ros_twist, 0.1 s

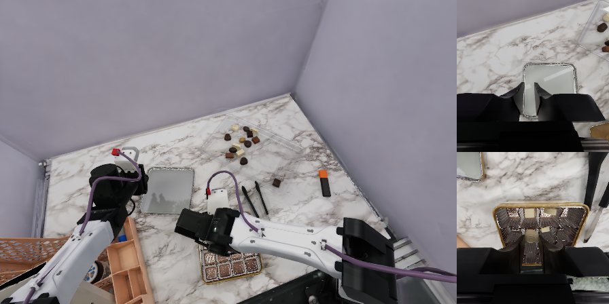R 245 -25 69, 34 -6 -94, -17 -99 0, 30. L 516 169 97, 80 -29 -53, -35 -94 0, 26. Camera 125 -10 756, 50 -17 -85, -34 -94 -1

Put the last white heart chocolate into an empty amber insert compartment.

right_twist: {linear: {x: 0.000, y: 0.000, z: 0.000}, angular: {x: -0.05, y: -0.03, z: -0.05}}
right_gripper: {position: 0.045}
left_twist: {linear: {x: 0.000, y: 0.000, z: 0.000}, angular: {x: 0.00, y: 0.00, z: 0.00}}
left_gripper: {position: 0.026}
